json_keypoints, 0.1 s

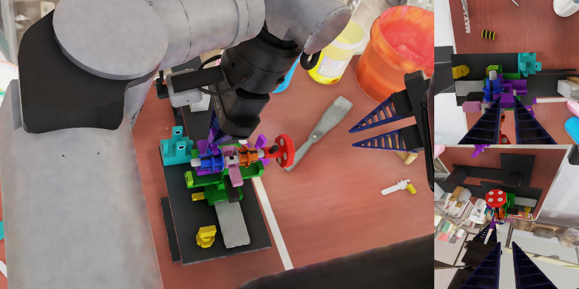R 297 -164 363, 25 63 -74, -96 8 -26, 19. L 393 19 277, 1 25 -97, 100 -4 0, 20. Camera 38 198 856, 49 -26 -83, -28 -95 14
{"right": {"points": [266.6, -239.6, 451.2, 315.9, -166.0, 367.9, 277.9, -162.9, 357.5]}, "left": {"points": [392.1, -11.5, 392.7, 413.4, 18.0, 276.6, 373.6, 19.6, 276.6]}}

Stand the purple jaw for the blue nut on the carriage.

{"right": {"points": [266.7, -239.6, 451.1, 315.9, -165.9, 367.7, 277.7, -162.8, 357.4]}, "left": {"points": [386.3, -11.2, 392.8, 397.5, 18.5, 276.7, 377.6, 19.3, 276.6]}}
